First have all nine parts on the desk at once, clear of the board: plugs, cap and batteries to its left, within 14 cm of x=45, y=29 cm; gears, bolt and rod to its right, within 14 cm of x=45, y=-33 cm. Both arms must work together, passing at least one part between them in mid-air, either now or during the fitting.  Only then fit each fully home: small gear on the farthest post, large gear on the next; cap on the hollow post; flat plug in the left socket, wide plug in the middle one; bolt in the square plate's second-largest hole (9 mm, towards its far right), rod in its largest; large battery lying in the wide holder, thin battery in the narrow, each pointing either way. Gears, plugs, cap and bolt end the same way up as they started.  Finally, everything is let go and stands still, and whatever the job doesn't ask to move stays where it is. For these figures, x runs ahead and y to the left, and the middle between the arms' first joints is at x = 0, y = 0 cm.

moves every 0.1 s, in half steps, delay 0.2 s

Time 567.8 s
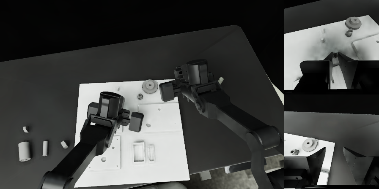C563 R527676351477571567595500532048 L481687327515576563597500476010

R420508492500484500500
R448506495500488500500
R478502497
R492500498
hold
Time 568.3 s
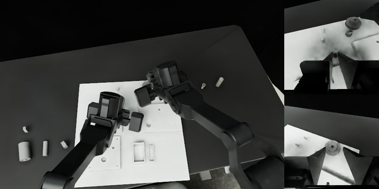C563 R509678350469571563590500544048 L481687327515576563597500476010

hold
hold
R499506506 L500490500
R496506507 L500488500
R497504503 L500492502
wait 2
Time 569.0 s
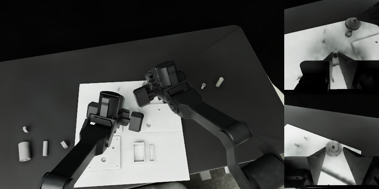C563 R509679350469571563590500544048 L481686327515576563597500476010

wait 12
L479480495500496502490
L457458490498490502490
L422458483498482500490
L400468480500476500490
L382488476500472500490
L380494477500472500490
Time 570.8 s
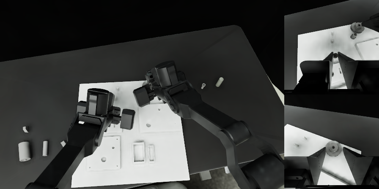C563 R509679350469571563590500544048 L467679325508576564599501487010

L378500477500472500490
L381500475500474500490
L381502475500474500490
L380504477500472500490
L384516478500472500490
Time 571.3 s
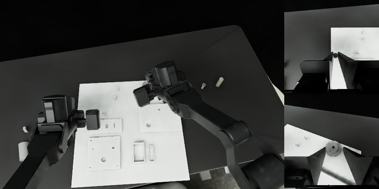C563 R509679350469571563590500544048 L437678319492576564599501511010

L386528477500474500490
L414538483500480500490
L439540488500486500490
L470536495500494500490
L486530497
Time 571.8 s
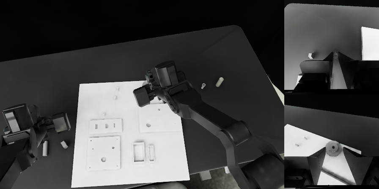C563 R509679350469571563590500544048 L413684314480576562595501530010

L500520500
L502514500
L500508500
hold
hold
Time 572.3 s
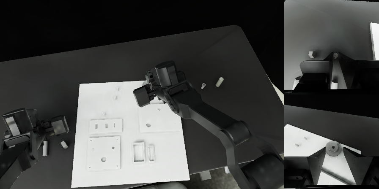C563 R509679350469571563590500544048 L411689314479576561595501531010

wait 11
R493516513
R484530525502502500500
R487532522
R493522513
R496514507
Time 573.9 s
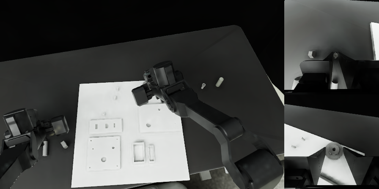C563 R507683353469570564590500544048 L411689314479576562595501531010

R499510506
R502506502500500500475
R500502500500500500475
R500502500500500500487
R500500500500500500494
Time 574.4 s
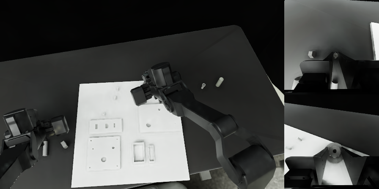C563 R506685355469570564590500544029 L411689314479576562595501531010

R500502500500500500493
R500504498500500500493
hold
R500500500500500502504
R500498500500500500490
hold
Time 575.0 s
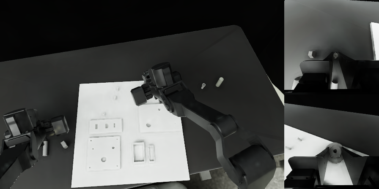C563 R506685355469570564590500544029 L411689314479576562595501531010

R500500500500500500504
hold
hold
R500488500 L500500500500500500517
R500478498 L500500498498498500517
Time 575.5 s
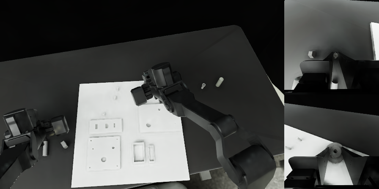C563 R506685355469570564590500544029 L411689314479576562595501531010

R522466493500504500500 L500498500500500500516
R544460487500508500500
R582466480500518500500 L498484502
R609476471500524500500 L500472500
R624490468498526500500 L504450482496502499500
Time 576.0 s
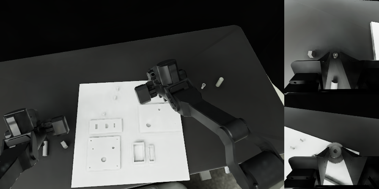C563 R512678353471570565591500540029 L411689314479576561595501531027

R622494468500526500500 L510436465492506498500
R622500468500526500500 L518452428486512497500
R624502468500526502500 L527478397480516496500
R626504469500528502500 L527512397480516496500
R622504466500526500500 L522526413484514497500
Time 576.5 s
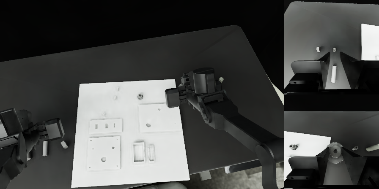C563 R545676344488570570599500516029 L414677301485582555597501524027

R620516467500526500500 L515528442490510498500
R620526469500524500500 L510520463492508498500
R594538476500518500500 L505510485
R566542482500514500500 L501502496
R532536493502508500500
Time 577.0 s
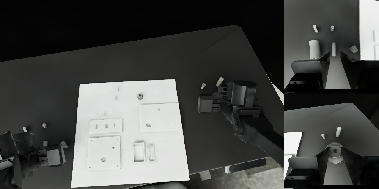C563 R575680336504570571600500495029 L417682287491587549599501516027

R515532497
R504522501
R502516500
R500506500
hold
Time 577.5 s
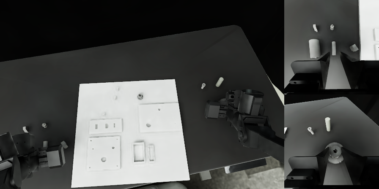C563 R579687335506570571600500491029 L417682287491587549599501516027

hold
hold
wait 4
R500500500500500500518
R498500500498500500518
R500498500500500500512
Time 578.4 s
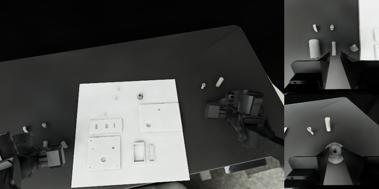C563 R579687335506570572600500491035 L417682287491587549599501516027

R502494502
R500484502
R500474500
R471458502500494500500
R444448502500486500500
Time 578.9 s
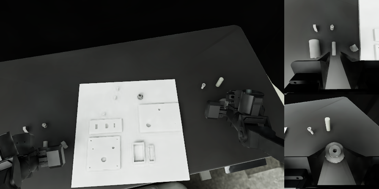C563 R579686335506570571600500491047 L417682287491587549599501516027

R409458504500478500483
R388474504500476500483
R378484505500474500495
R380492504500472500507
R378496505500472500500
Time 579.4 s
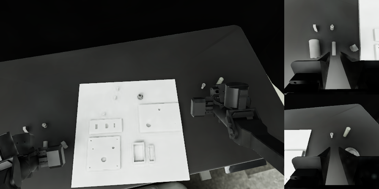C563 R556677336493570571600500510032 L417682287491587549599501516027

R378498505500472500500
R376496505500472500500
R378496504500472500500
R378496504500472500500
R380498506502472500500
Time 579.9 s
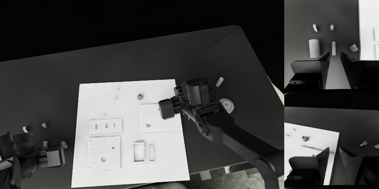C563 R526677337476570567594500533028 L417682287491587549599501516027

R392502505502476500500
R405502503500480500500
R434502502500486500500
R457502501500490500500
R482502500
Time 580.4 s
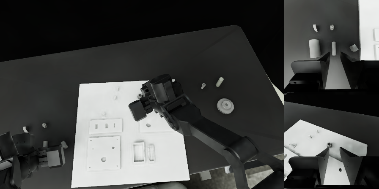C563 R503677338464570562587500550028 L417682287491587549599501516027

R493498503
R500498502
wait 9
R497504505
R493512511
R489522520
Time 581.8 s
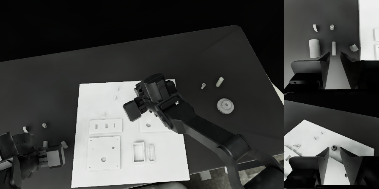C563 R499678338462570560585500553028 L417682287491587549599501516027

R488528524
R490526518
R493520511
R497512505
R497508505
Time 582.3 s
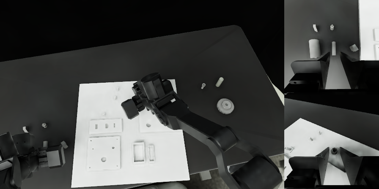C563 R497684342462570560585500553028 L417682287491587549599501516027

R499504504500498500479
R500502500500498500479
R500502498500500500490
hold
hold
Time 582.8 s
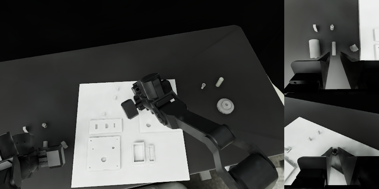C563 R497685343462570560584500554012 L417682287491587549599501516027

hold
R500500500500500500504
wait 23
R500490500
R500478500
R522464495500504500500
R544458494500508500500
R580464489500518500500
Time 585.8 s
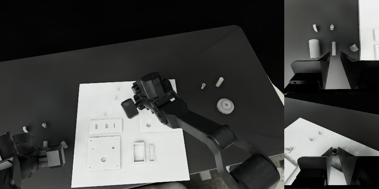C563 R498682342462570560585500553012 L417682287491587549599501516027

R606474485500524500500
R623486482500526500500
R623494482500526500500
R623502480500526500500
R625504481500526500500
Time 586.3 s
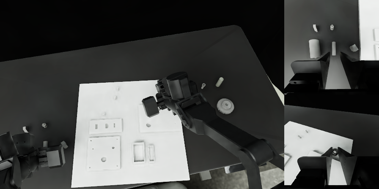C563 R523676339474571566593500536012 L417682287491587549599501516027

R625516483500526500500
R620526484500524500500
R591536488500518500500
R565540492500514500500
R531536497500508500500
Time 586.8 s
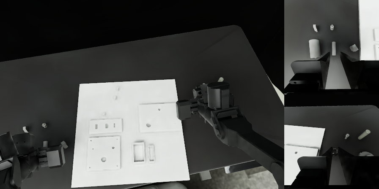C563 R553680335489571570599500515012 L417682287491587549599501516027

R515530497
R502520498
R502512500
R500508500
hold
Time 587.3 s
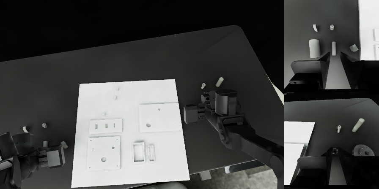C563 R557686334491571570599500512012 L417682287491587549599501516027

hold
hold
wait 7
R500500500500500500518
R500498500500500500518
R500498500500500500512
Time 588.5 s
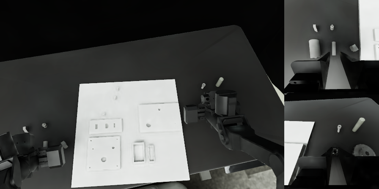C563 R557687334491571570599500512017 L417682287491587549599501516027

R500496502
R502482500
R502468500
R534450493502508500500
R569442485502518498500
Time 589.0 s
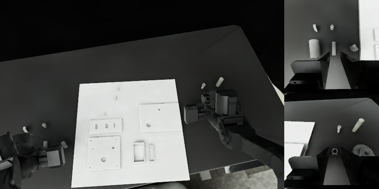C563 R557684334491571570599500512029 L417682287491587549599501516027

R592466482502524498519
R599498479502526500519
R575516484502520500509
R547514492502512500500
R517510498
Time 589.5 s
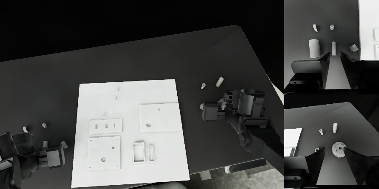C563 R577679330505569572600500493048 L417682287491587549599501516027

R507504497
hold
hold
hold
hold
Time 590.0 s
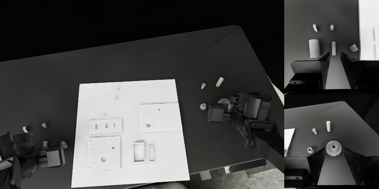C563 R578680329505569572600500492047 L417682287491587549599501516027

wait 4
R501506506 L498506508
R501512513 L497512514
R501522521 L496520526
R502528527 L495528530502502500500
R503526523 L495526523
R501522515 L499520514
R501514506 L498512508
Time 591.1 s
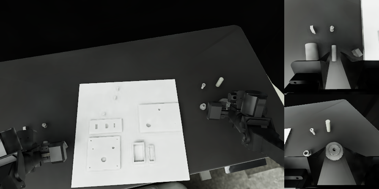C563 R579685334505569572600500492047 L416687292491586550599501516027

R501510504 L501510506
R500504502500500500475 L500506502500500502480
R500504500500500500475 L500502502500500500480
R500502500500500500488 L502502500500500500492
R500502500500500500493
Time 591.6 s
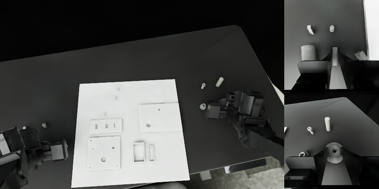C563 R579687335505569572600501492029 L416689294491586550599501515011

R500502498500500500493
R500502498500500500493
hold
hold
hold
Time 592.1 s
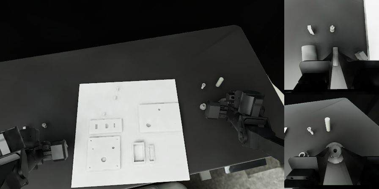C563 R579687335505569572600501492029 L416689294491586550599501515011

L504486499
L506470499
L544454497498502500490
L577446497496502499490
L613458497494504499490
L630472494494502499490
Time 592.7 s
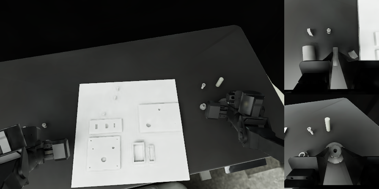C563 R579687335505569572600501492029 L425682293492587548599501514011

L641488493492504498490
L641494493493504496490
L641498495493504496490
L641498493492502498490
L641498493494502499490
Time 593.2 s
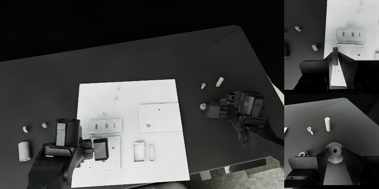C563 R579687335505569572600501492029 L458678291495590543599501510011

L641498493494504499490
L643500495492504498490
L643500495492504498490
L620506494494504499490
L602508494497502497490
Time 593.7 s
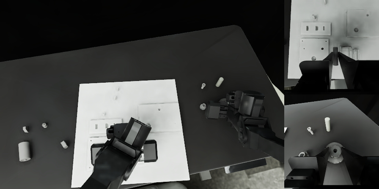C563 R579687335505569572600501492029 L494679289496593537600502508011

L558518499
L529522500
L508516502
L502504502
hold
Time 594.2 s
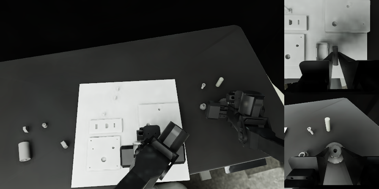C563 R579687335505569572600501492029 L507683288497594535600501507011

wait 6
L500502498
L500504498498500500490
L498508500
L498510500
L500512500
L500512498
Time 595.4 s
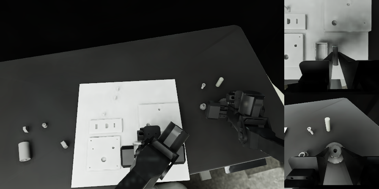C563 R579687335505569572600501492029 L507684289497594535600501507011

L502510500
L500506502
L502502502508500500490
L499502504516500502490
L500504500520500502490
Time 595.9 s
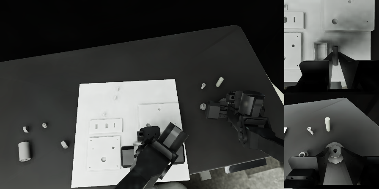C563 R579687335505569572600501492029 L507686289497593536600501507011

L500502498522500501490
L499502496516498500490
L499502494510498500490
L500504498
L500506502
